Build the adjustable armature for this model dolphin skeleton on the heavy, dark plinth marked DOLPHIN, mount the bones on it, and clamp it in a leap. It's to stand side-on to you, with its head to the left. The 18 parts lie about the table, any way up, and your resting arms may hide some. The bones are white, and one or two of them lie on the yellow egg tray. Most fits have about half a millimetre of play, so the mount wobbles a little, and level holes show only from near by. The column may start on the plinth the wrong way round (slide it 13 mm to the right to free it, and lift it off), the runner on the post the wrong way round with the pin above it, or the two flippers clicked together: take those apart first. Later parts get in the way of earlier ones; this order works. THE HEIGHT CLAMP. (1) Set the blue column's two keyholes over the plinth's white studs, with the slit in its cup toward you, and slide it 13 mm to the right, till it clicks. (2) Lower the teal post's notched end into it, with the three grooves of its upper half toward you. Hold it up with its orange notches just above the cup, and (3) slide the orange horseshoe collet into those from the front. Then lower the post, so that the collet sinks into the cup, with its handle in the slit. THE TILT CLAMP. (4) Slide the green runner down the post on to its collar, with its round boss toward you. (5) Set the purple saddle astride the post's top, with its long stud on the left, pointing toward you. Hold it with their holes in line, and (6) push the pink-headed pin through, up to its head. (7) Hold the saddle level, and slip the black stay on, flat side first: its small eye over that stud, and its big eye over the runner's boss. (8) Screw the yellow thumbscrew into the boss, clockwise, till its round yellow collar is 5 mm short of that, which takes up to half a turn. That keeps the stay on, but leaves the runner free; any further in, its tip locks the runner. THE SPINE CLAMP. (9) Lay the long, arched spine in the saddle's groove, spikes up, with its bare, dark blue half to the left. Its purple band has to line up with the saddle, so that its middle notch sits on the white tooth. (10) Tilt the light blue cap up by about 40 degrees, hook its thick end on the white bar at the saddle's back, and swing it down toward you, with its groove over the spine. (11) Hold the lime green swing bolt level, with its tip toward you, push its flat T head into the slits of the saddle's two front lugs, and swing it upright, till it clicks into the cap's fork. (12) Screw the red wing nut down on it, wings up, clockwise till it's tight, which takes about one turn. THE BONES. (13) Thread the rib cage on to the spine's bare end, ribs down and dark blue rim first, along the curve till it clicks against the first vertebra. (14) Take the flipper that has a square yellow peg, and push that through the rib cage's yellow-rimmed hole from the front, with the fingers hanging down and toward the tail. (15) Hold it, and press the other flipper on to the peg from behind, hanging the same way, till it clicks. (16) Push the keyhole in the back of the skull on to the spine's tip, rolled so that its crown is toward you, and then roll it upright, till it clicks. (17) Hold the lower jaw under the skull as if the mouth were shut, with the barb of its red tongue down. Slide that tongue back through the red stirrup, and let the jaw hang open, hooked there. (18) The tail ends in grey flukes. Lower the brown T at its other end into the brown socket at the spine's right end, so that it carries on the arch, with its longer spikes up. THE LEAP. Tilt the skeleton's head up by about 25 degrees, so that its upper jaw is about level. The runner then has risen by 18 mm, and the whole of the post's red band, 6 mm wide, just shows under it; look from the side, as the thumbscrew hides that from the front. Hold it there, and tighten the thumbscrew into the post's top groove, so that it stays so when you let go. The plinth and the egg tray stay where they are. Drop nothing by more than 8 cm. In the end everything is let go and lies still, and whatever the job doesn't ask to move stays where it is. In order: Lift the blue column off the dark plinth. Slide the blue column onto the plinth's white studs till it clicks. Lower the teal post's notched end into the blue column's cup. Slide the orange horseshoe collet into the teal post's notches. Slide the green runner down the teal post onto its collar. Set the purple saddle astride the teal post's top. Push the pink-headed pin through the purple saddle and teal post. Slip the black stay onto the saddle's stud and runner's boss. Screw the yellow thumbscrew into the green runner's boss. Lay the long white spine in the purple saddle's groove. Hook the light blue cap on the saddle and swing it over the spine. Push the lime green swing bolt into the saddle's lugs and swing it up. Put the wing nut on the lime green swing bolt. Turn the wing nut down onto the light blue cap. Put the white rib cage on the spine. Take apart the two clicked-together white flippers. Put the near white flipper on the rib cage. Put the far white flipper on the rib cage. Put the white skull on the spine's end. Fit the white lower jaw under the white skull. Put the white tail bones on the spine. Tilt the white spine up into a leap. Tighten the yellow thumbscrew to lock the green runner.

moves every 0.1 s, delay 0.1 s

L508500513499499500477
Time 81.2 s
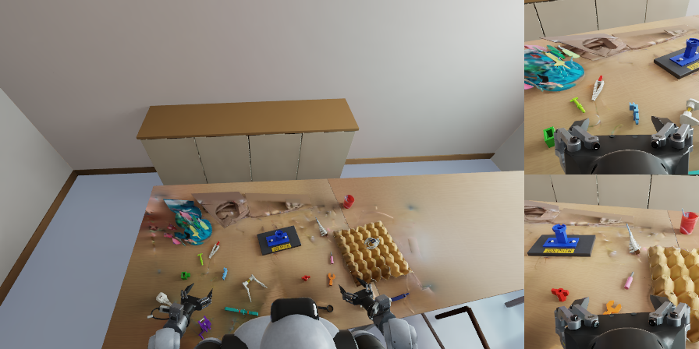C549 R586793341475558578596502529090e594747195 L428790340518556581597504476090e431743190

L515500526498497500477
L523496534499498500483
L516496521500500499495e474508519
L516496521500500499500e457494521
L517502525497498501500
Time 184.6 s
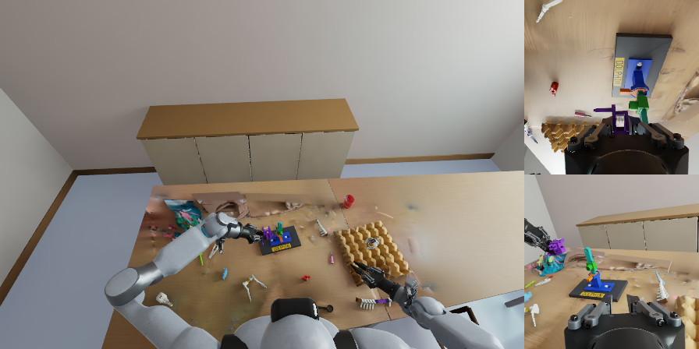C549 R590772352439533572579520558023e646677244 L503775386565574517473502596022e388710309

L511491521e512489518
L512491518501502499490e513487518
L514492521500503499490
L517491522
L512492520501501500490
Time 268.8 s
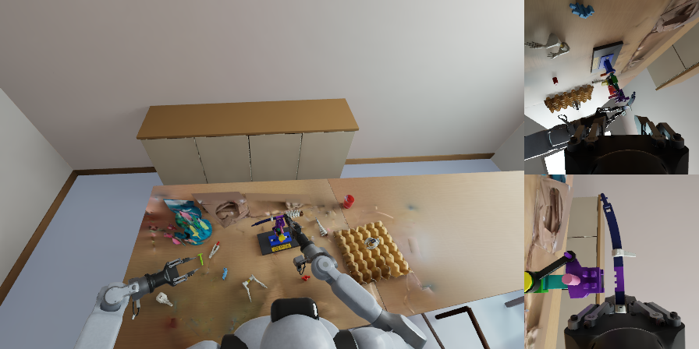C549 R523766413453500588503400502014e621767282 L432753347579536550461465585043e382701223

hold
R500498501
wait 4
R502502499
R502504498501501500490
R502508497501501500490
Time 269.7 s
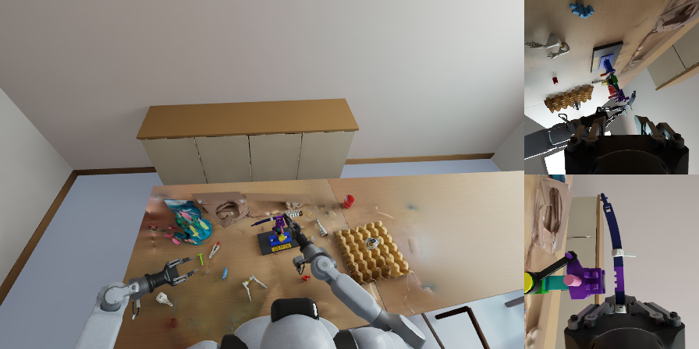C549 R523766414453499588503400501014e621767282 L432753347579536550461465585043e382701223

R501506498
R501507498500500500490
R501506497501500501490
R501508497
R500508497500500500490
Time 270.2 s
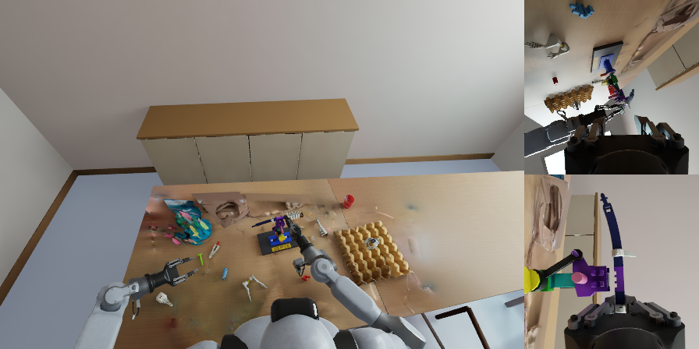C549 R524768413453497588504400499014e621768280 L432753347579536550461465585043e382701223

R499505498
R499504498
R499502499
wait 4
R500503499
R501504499500500501490
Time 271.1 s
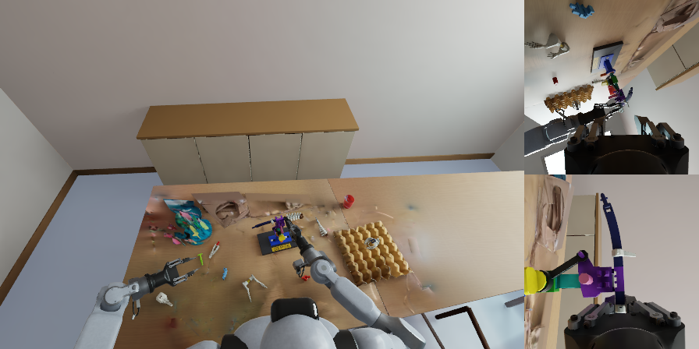C549 R524770412453497588504400498014e620768279 L432753347579536550461465585043e382701223

R501505500
R500506500
R500506500
R500507499
R500505500
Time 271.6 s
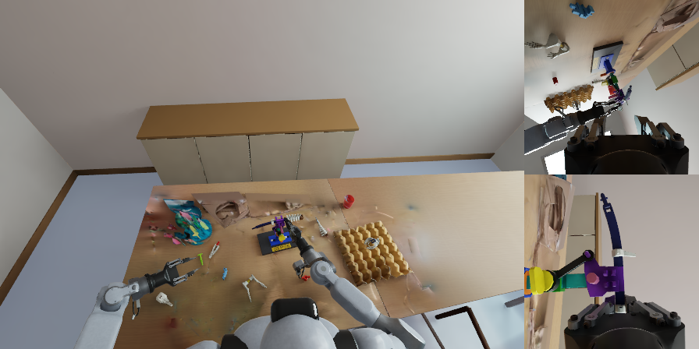C549 R524772412454496588505400498014e620769279 L432753347579536550461465585043e382701223

R500504500
R500504500
R500502500
R500501500
hold
hold
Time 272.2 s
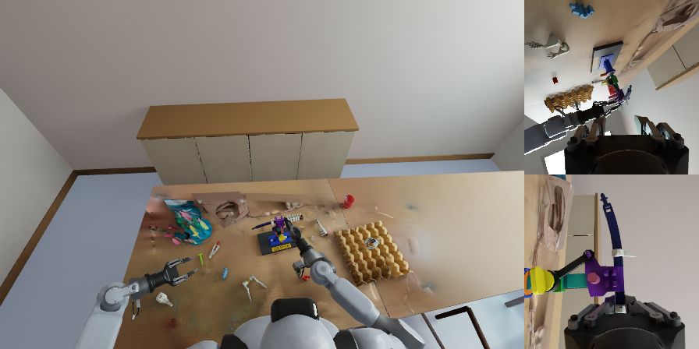C549 R524772412453496588505400498014e620769279 L432753347579536550461465585043e382701223

hold
hold
R500501500500500500514
R500501500500500500510
R500501500500500500508
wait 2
